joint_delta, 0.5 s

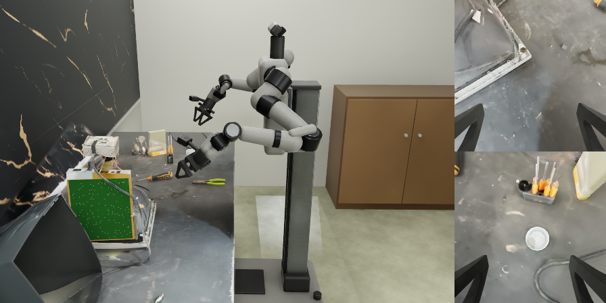R joints 41 63 53 -145 55 63 -23, 404 -318 204, 53 25 -81, 42 -91 0, 75. L joints 50 54 61 -140 41 46 -44, 389 361 203, 64 -33 -70, -46 -89 1, 89. Torso joints 705. Base. Camera 184 1883 842, 3 -94 -34, -100 -3 0

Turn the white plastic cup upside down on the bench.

R500500500500500500500499 B525499495
